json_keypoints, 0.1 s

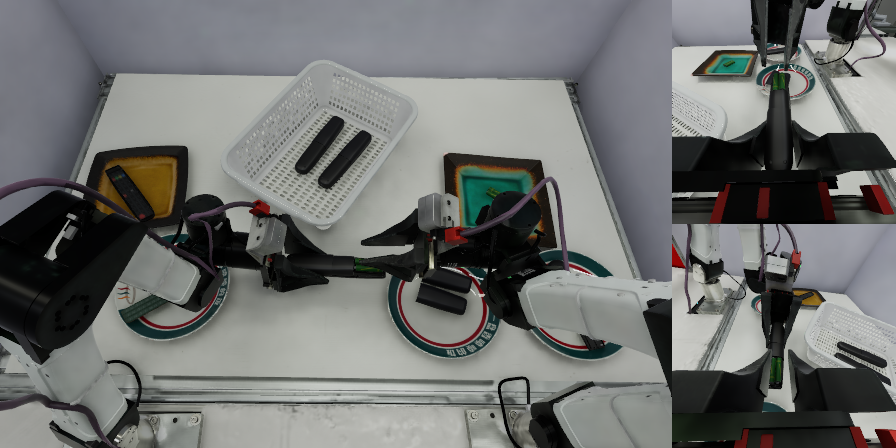R 246 -53 158, 7 100 -5, 99 -7 13, 25. L 251 19 90, -10 -99 -6, -100 10 1, 35. Camera 1 5 707, 47 -1 -88, -2 -100 1
{"right": {"points": [237.1, -172.6, 163.4, 223.7, -51.5, 155.1, 267.8, -54.5, 160.9]}, "left": {"points": [262.1, 138.5, 96.8, 223.1, 21.9, 90.0, 278.1, 16.6, 89.7]}}

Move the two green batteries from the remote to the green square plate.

{"right": {"points": [235.6, -175.2, 148.6, 225.2, -54.1, 139.4, 268.0, -57.9, 141.8]}, "left": {"points": [262.1, 138.5, 96.7, 240.7, 20.2, 89.9, 260.6, 18.3, 89.9]}}
